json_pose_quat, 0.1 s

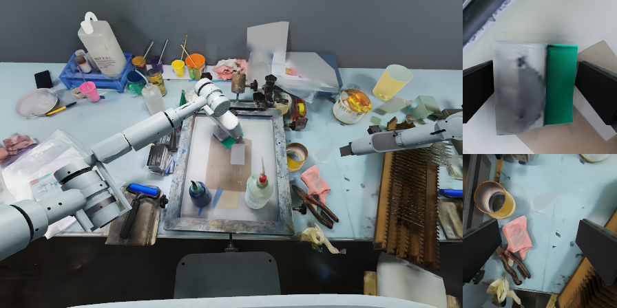R 511 -426 224, 37 3 -93, 10 -100 0, 87. L 664 -25 119, 20 -24 -95, -74 -67 1, 88. Base. Head -2 61. Camera 171 -4 827, 49 -3 -87, -3 -100 1
{"right": {"position": [0.511, -0.426, 0.224], "rotation": [0.008, -0.980, -0.049, -0.191], "gripper": 0.087}, "left": {"position": [0.664, -0.025, 0.119], "rotation": [0.068, 0.904, -0.398, 0.143], "gripper": 0.088}, "base": [0.000, 0.000, 0.000], "head": [-0.032, 1.064]}

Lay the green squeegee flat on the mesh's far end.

{"right": {"rotation": [0.008, -0.980, -0.050, -0.191], "gripper": 0.088}, "left": {"position": [0.662, -0.024, 0.120], "rotation": [0.066, 0.904, -0.399, 0.141]}, "base": [0.000, 0.000, -0.001], "head": [-0.033, 1.063]}
